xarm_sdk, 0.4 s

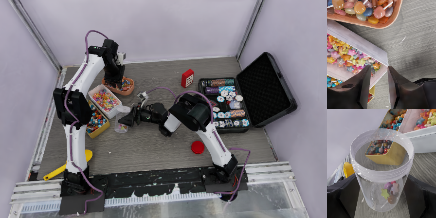R 290 136 80, 29 96 2, 69 -19 -70, 64. L 453 162 136, 30 -10 -95, -26 -97 2, 28. Camera -194 -40 894, 54 -2 -84, -7 -100 -2
right.set_servo_cartesian([290.1, 136.0, 79.9, -88.0, -45.6, -18.6])
right.set_gripper_position(596)
left.set_servo_cartesian([452.7, 161.7, 136.2, 178.6, -18.1, -14.6])
left.set_gripper_position(257)

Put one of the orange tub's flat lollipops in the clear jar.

right.set_gripper_position(209)
left.set_servo_cartesian([524.2, 176.7, 91.9, 181.5, -32.1, -32.2])
left.set_gripper_position(250)
